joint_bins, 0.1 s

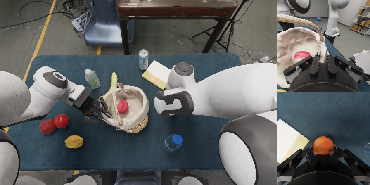R joints -5 13 13 -147 -8 159 57, 443 -175 46, 0 0 -100, -100 -6 0, 70. L joints -28 5 37 -145 -45 98 105, 312 137 164, -42 -74 -52, -90 43 11, 21. Camera 131 -24 854, 41 2 -91, 1 -100 -2

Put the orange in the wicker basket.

128 116 131 128 136 116 125 91 128 128 128 128 128 128 128 0
